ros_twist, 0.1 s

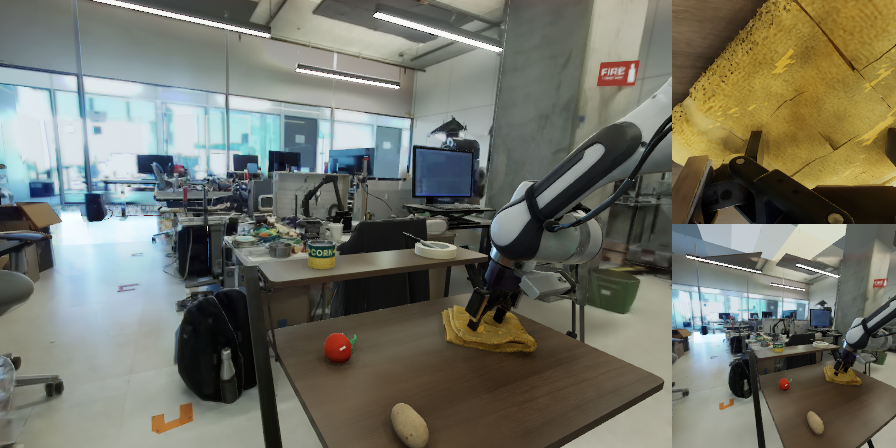R 767 -88 10, 23 5 -97, -10 99 2, 89. Camera 263 526 361, 90 -40 -17, -40 -92 4

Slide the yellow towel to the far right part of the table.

twist: {linear: {x: 0.008, y: 0.004, z: 0.000}, angular: {x: -0.01, y: -0.04, z: 0.01}}
gripper: {position: 0.089}
